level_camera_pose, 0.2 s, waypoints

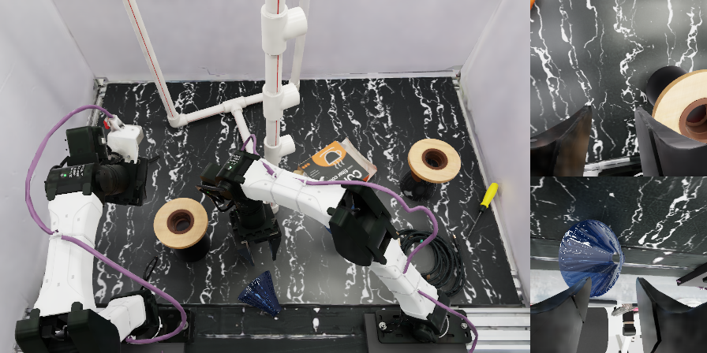R -27 883 312, 11 96 -25, 96 -4 26, 42. L -303 784 422, 10 83 55, 98 -1 -18, 40. Camera 976, -2 86 50, 100 2 0
R493721328511596475596496526042 L424696355510583555598499482040

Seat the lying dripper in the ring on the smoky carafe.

R494721327513596475596494527042
